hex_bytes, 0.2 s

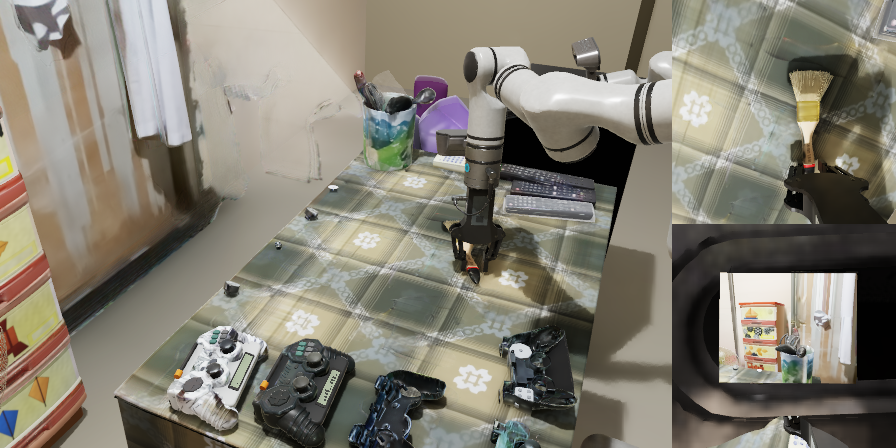R 339 489 1266, -94 27 19, 20 0 98, 66. L 237 615 876, -1 98 -19, 100 0 -5, 30. Camera 634, 0 52 85, 100 0 0

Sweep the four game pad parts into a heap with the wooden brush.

8008008008008008000008068067FE8008008008AA
